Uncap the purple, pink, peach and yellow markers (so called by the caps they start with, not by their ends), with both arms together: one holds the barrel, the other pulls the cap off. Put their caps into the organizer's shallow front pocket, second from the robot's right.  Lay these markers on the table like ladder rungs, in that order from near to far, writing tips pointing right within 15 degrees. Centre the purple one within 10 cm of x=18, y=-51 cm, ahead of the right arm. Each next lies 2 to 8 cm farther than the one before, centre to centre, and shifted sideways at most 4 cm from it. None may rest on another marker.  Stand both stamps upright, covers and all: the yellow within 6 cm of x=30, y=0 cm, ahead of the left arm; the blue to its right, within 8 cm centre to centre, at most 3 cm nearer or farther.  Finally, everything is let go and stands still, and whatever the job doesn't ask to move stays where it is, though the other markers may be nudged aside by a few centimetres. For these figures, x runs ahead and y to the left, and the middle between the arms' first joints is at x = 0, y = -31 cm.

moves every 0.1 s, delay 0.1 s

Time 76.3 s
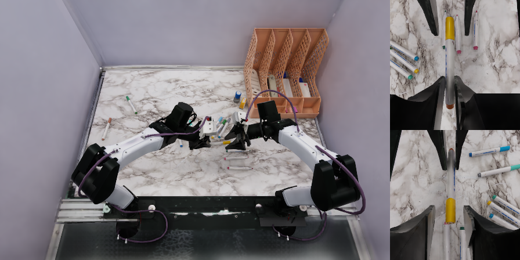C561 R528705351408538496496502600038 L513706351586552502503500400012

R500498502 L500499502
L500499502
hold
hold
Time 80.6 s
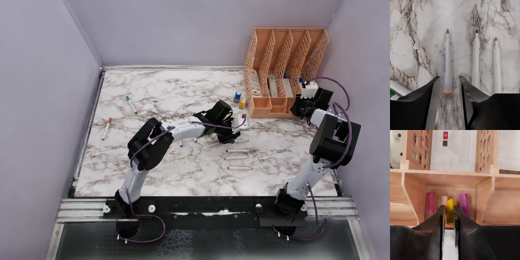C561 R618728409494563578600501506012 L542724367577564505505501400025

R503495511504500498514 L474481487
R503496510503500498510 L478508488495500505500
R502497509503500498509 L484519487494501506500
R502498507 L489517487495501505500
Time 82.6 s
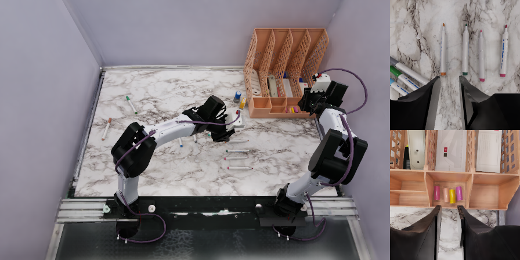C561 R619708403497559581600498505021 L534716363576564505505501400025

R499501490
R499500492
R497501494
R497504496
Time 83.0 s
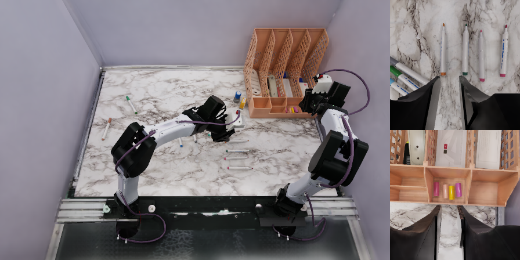C561 R620707401496559581600498506021 L534716363576564505505501400025

R498506497
R499505499
R500502500
hold
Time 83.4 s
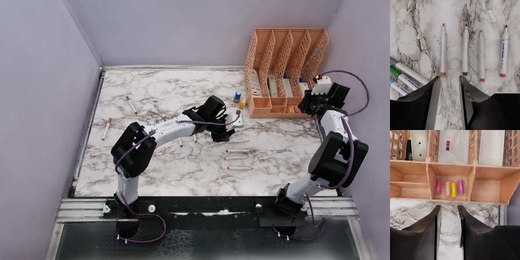C561 R619708400495560580600499507021 L534716363576564505505501400025

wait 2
R488501498502504500500 L487497500500496501500
R476501495503508500500 L473495498500491502500
R465496490509523499504 L446495495498479505500
R460485491516537497500 L422494495496468509500
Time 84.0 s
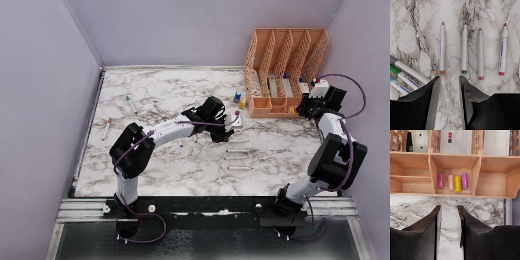C561 R615711396497561579600500504022 L532715362576565506507501400025

R451479489521541497508 L410492495495460510500
R448478487524543498505 L407493494494457511500
R440484489524538499508 L406499488492455511500
R433489491523534500505 L404506484489454512500
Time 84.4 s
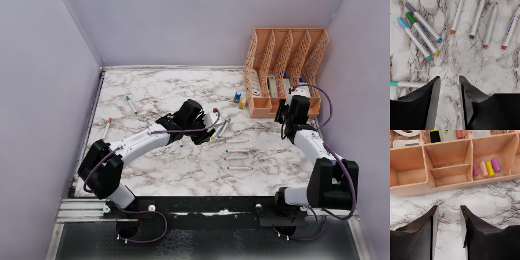C561 R592711390517553583598496482029 L509708360568567528537502407025

R429496508520529500508 L404509481488453512500
R429502523517526499505 L404510479487453512500
R439508546515523499507 L406512477486453511500
R444502564517521500500 L406513475486453510500
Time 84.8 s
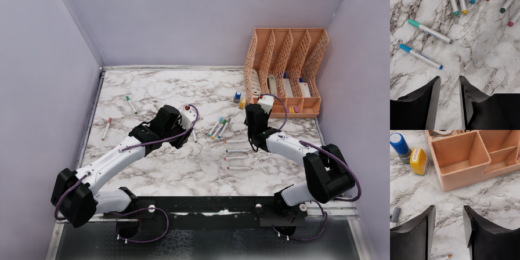C561 R564716390530544585595494469038 L484703356550572549569500428025

R469502559517519501500 L408515473485454509500
R490508546513517500500 L410516471485456509500
R505505524509513500500 L413516471485458507500
R506498513508510500500 L415517470485461506500
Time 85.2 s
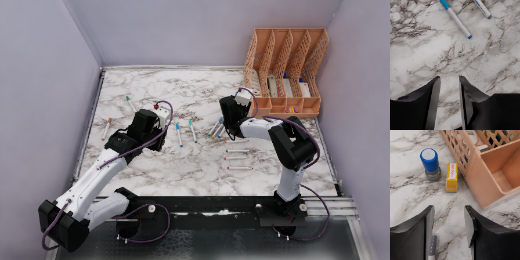C561 R552723405540537584591494459041 L460700351527576559592498461025

R505489510508508501500 L416518470485463505500
R504487510508507502500 L419518469486466504500
R504489509507507501500 L420518469486468503500
R504489508506507501500 L421518469487470502500
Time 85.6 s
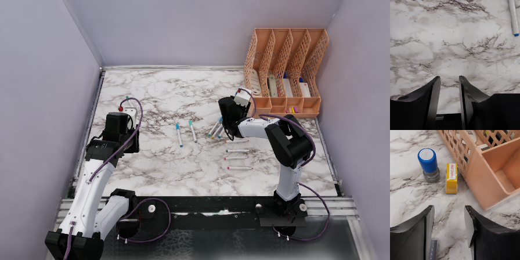C561 R552723406542535584590495457041 L434700346501579561600498501025

R504491507505506501500 L424518468487472500500
R503496504503504500500 L428516468488474499500
R503501500 L445515473489481497500
R501503499 L460512478490486497500
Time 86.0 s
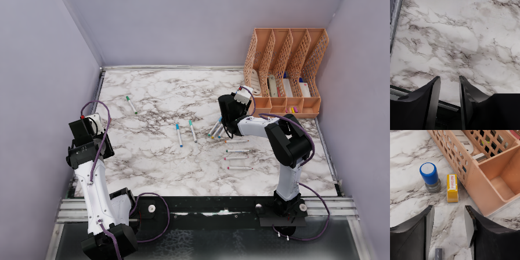C561 R553720408546531583588498452041 L408702338478582553592500538025

R500502499 L481508488493495497500
L493503494496499498500
L499499497
L500499497
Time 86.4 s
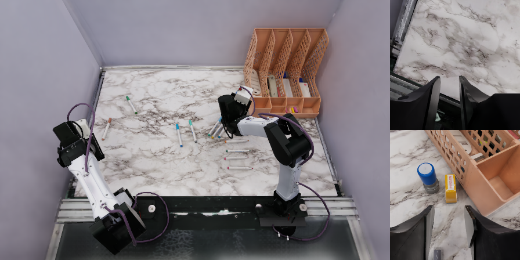C561 R554721408547531583587498451041 L401705334477586546589500546025

L500499497
L499499497
L499500497
L500502497
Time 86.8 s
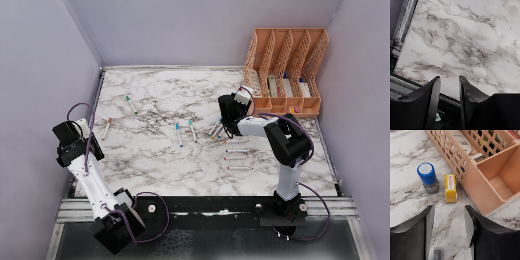C561 R554721408547531583587498451041 L401704335477586546589500545025

L500503497
L500502498
hold
hold
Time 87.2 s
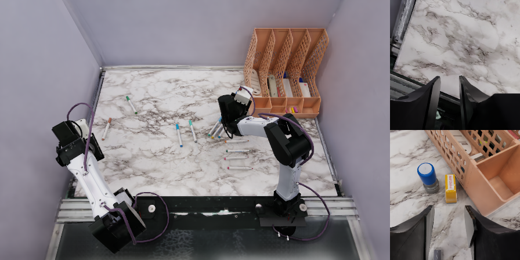C561 R554721408547531583587498451041 L401705334478587544589499545025

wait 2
R505509508500497500500
R511517517500495501500
R513521521500495500495
R514525519499496499495
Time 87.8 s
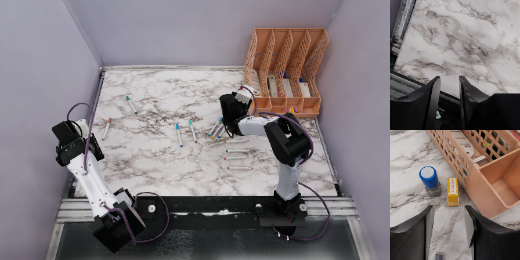C561 R555722411545531584588500452041 L401705334478587544589499546025

R507521514499496499500
R501515512500496500500
R502513511
R504514510
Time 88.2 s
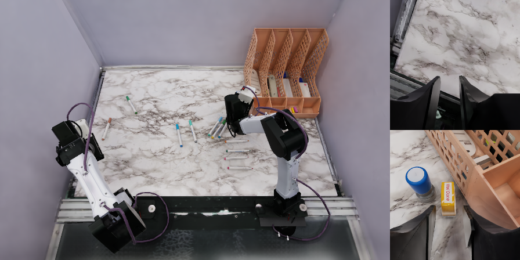C561 R558728415544532584589498454037 L401705334478587544589500546025

R503510508
R501504506
R499499505
R499498504
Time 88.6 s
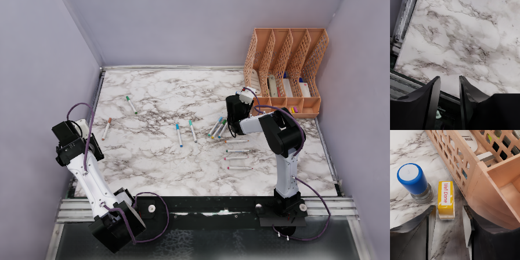C561 R559732417543532584589498455037 L401705334478587544589500546025

R499498504
R499499503
R500499503500500500472
R500498502500501500472
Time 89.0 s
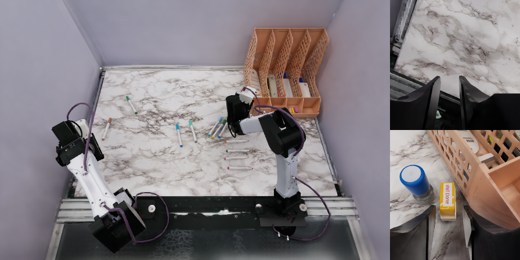C561 R559731417542532585590499456033 L401705334478587544589500546025

R500498502500501500479
R500497502500501500490
R500497501500501500489
R500497501500501499489
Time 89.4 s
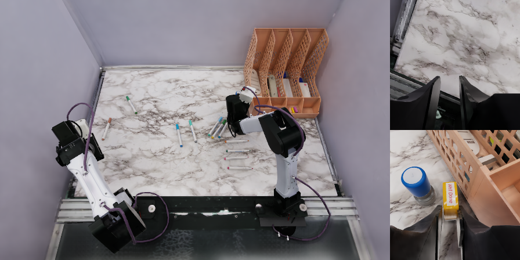C561 R559731417542532585590499456019 L401705334478587544589500546025

R498491495
R496484491
R495473487499501499490
R496461483498501499490
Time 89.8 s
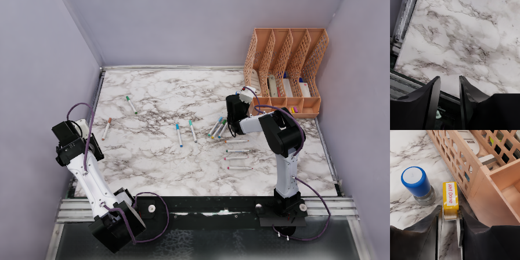C561 R559731417542532585590498456019 L401705334478587544589500546025

R475448478500496500490
R454444474503490501490
R431459468502483501490
R420475465501478501490
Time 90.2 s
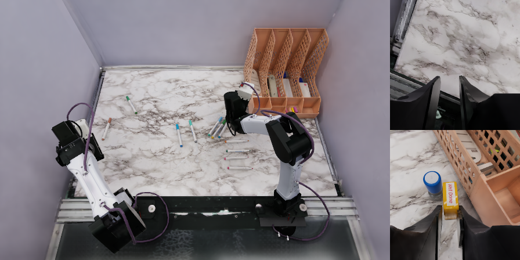C561 R551719413536532588593499462019 L401705334478587544589500546025

R419488463499475499490
R420493462499472499490
R421493461499470499490
R420492460500468499490
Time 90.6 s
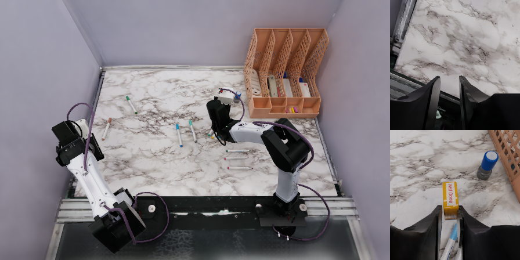C561 R526716403513532594599499487019 L401705334478587544589500546025

R419492460500466500490
R418492460501465500490
R418493460501464501490
R416493461501464501490
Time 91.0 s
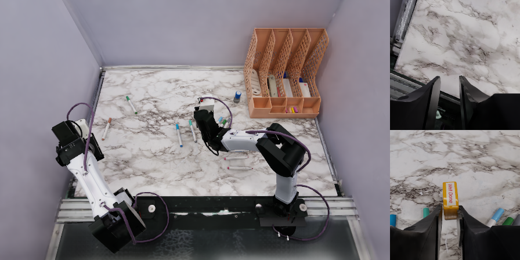C561 R503716392483533593598497519019 L401705334478587544589500546025

R414494462500465501490
R412494462500465501490
R413494460500467501490
R416496459500468500490
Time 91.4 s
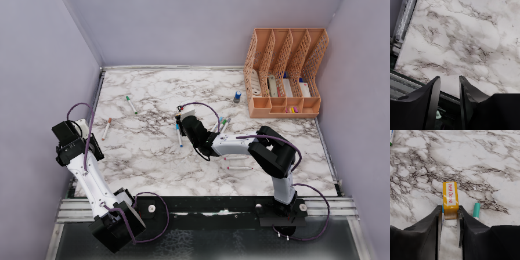C561 R479716383454534582587498549019 L401705334478587544589500546025

R417497459500471500490
R417496460501473501490
R422504463501478501490
R427512465501482502490
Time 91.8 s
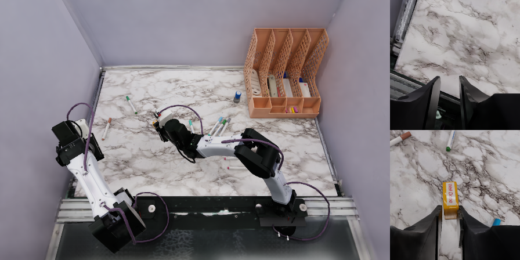C561 R455715374434531568571499570019 L401705334478587544589500546025

R445525469500488499490
R460532472499492498490
R478522480499495498490
R487506487499497500490
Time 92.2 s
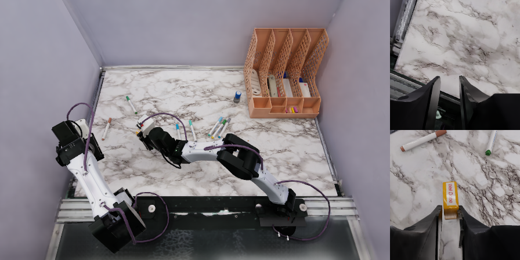C561 R439724367426532560563498578019 L401705334478587544589500546025

R492492492
R492486493500498503490
R493487493
R493488493
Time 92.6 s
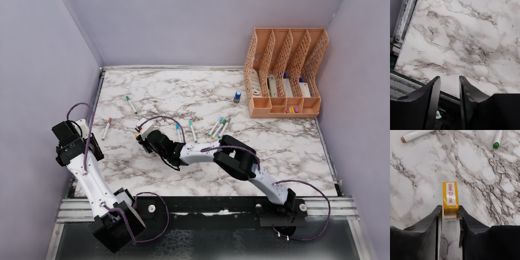C561 R438727366426533559562498579019 L401705334478587544589500546025

R494489494
R495490494
R497493494
R499495496
